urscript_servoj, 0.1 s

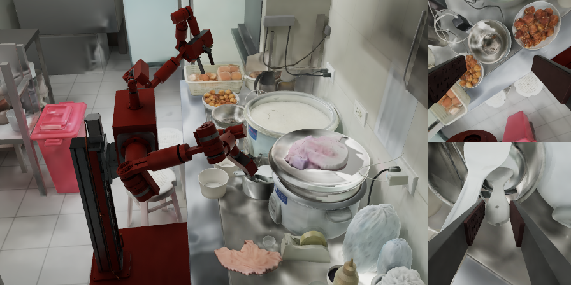R joints 24 77 -22 -90 91 54 50, 469 -157 141, 43 22 -87, 48 -88 1, 30. L joints -33 59 -41 -85 -105 139 -24, 357 425 399, 28 0 -96, -64 -74 -19, 81. Camera 116 -1551 1293, 11 82 -56, 99 -14 0
servoj([0.4104, 1.3362, -0.3922, -1.5627, 1.5810, 0.9467, 0.8693]) # right
rq_move(174) # right
servoj([-0.5711, 1.0356, -0.7235, -1.4827, -1.8384, 2.4311, -0.4274]) # left
rq_move(35) # left

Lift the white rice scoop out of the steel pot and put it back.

servoj([0.5614, 1.2613, -0.3240, -1.7301, 1.5929, 1.0972, 0.8317]) # right
rq_move(201) # right
rq_move(36) # left
